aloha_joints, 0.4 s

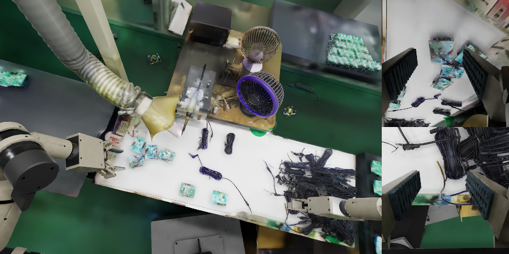R joints 148 -81 26 116 69 -120 -67, 260 -274 74, -2 -1 -100, -31 -95 1, 50. L joints -126 -83 121 -94 -42 105 -139, 465 289 80, 4 -37 -93, 99 11 0, 50. Camera 325 140 703, 35 -13 -93, -11 -99 10
[-2.190, -1.454, 2.105, -1.643, -0.738, 1.828, -2.432, 0.66, 2.591, -1.409, 0.457, 2.032, 1.208, -2.100, -1.174, 0.66]

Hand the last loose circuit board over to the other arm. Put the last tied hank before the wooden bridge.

[-2.190, -1.454, 2.105, -1.643, -0.738, 1.828, -2.432, 0.68, 2.592, -1.377, 0.441, 2.085, 1.211, -2.115, -1.257, 0.65]
